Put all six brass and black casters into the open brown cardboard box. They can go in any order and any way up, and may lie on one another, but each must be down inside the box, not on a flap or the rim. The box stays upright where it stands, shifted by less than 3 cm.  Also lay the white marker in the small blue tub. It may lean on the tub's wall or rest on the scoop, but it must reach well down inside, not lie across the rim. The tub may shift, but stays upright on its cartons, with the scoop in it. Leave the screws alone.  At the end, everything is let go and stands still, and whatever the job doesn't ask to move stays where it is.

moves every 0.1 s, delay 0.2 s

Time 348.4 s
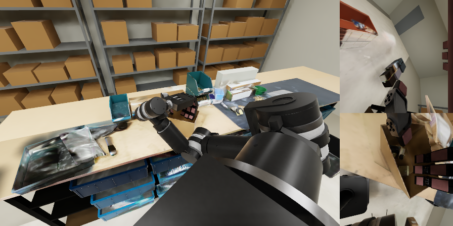C538 R511625416484550585592539494061e526632348 L350647216435534568576532556122e413654132 E456538

R529471500498502495500
R535473501498503494500
R537476502497503494500
R537477502497503494505
R537476501498503494505
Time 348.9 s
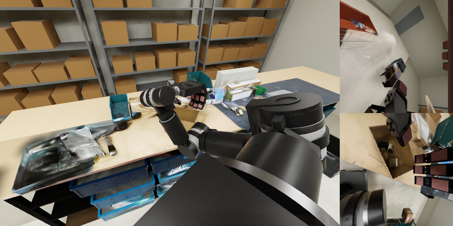C538 R526608416492555583595529489061e523627352 L350647216435534568576532556122e413654132 E456538

R521487501499502497500e500498501
R504498501e497500496
hold
hold
hold
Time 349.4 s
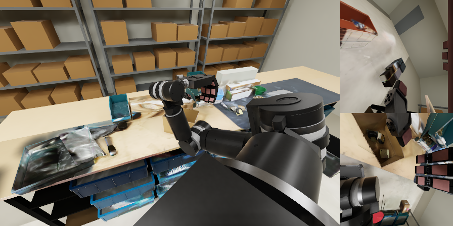C538 R536602417497557582596524486065e525626355 L350647216435534568576532556122e413654132 E456538

R503502503e502501500
R512509512498499499500e508506500
R525519523495499497500e515511501
R537529532494500496500e523516501
R549537538494500497500e529519500
R561543541494500497500e535521499
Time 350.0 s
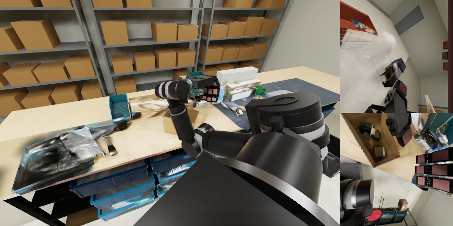C538 R545610427498562579597520486065e531631355 L350647216435534568576532556122e413654132 E456538

R571547540495501497500e541521499
R580546537496501498500e544520499
R586542532e546517498
R588536526501503500500e546515497
R587527521503503500500e545511497
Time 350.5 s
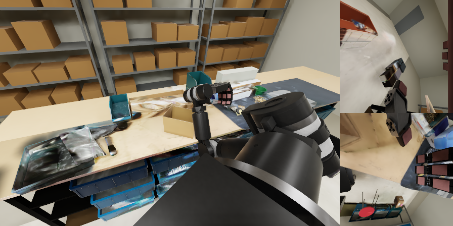C538 R584633449500567574598515486065e552641354 L350647216435534568576532556122e413654132 E456538

R579517514503502499500e541508497
R568509508504502499500e535506497
R551503505504502499500e525503497
R529501502e514501499
R511501500e506500500
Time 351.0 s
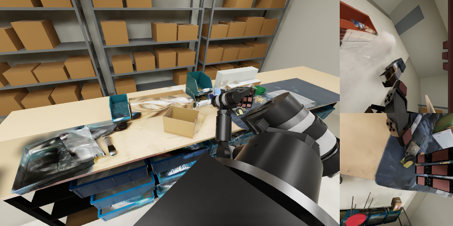C538 R623642457504561579597515483065e571646352 L350647216435534568576532556122e413654132 E456538

R502500500
hold
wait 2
R503500501501500500500e504501498
R510500502502499499500e515503495
R519499504503497497500e530504491
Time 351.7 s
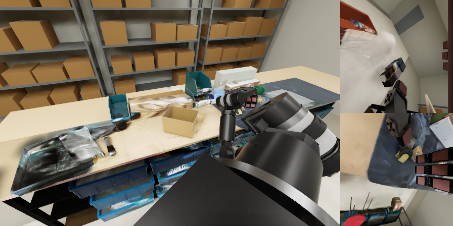C538 R626642457504561579597516483065e577646351 L350647216435534568576532556122e413654132 E456538

R526497506505495496500e545504487
R531494506505493495500e557501483
R532491507505491494500e566495480
R529488509505489494500e573487479
R523486510504486494500e577477478
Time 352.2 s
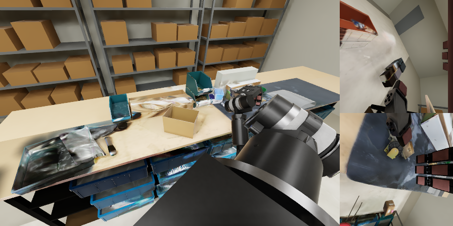C538 R639640461498552585599510496065e601644345 L350647216435534568576532556122e413654132 E456538

R514485509502484494500e576468479
R503487508500482495500e573458482
R492489508498481496500e567449486
R482495505496481498500e558444492
R474502502494481499500e548443497
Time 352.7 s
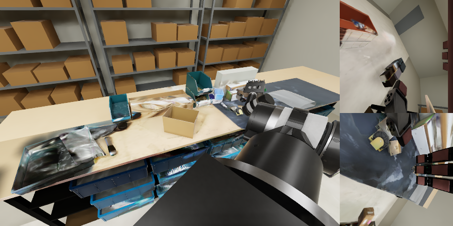C538 R643633467474550583596503528065e638627336 L350647216435534568576532556122e413654132 E456538

R471509497491482500500e538443502
R469514493490485501500e528447506
R471515491491487501500e520453509
R475515490492489501500e513462508
R482513491493493501500e507473507
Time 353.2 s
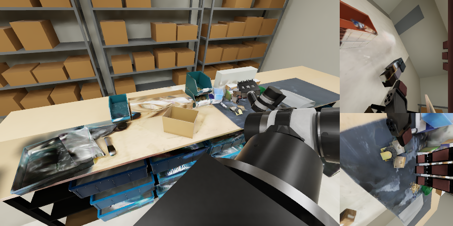C538 R626638465449559562582513556065e658600336 L350647216435534568576532556122e413654132 E456538

R489507494496496501500e503485505
R496502498e501494502
hold
hold
hold
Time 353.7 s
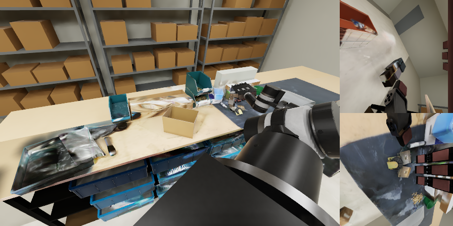C538 R620641462443562554578518561065e661591338 L350647216435534568576532556122e413654132 E456538

hold
R503505501501499492500
R506510503502497485500
R502506502502498491500
R502507502502498491506
R505511503502496486506
R503506502502498491500
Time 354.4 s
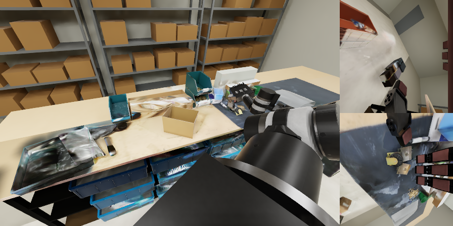C538 R623645463454570554577502563070e660593340 L350647216435534568576532556122e413654132 E456538

R502506501502499493500
R503511502502497489500
R502513501501498494500
R500513500
R500513500
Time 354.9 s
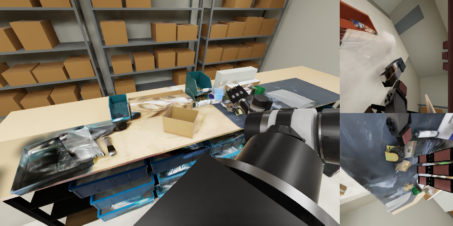C538 R624650464464575555573486567071e658599340 L350647216435534568576532556122e413654132 E456538

R500513500
R499512500
R499513500
R500507500500500500489
R500501500500500500489
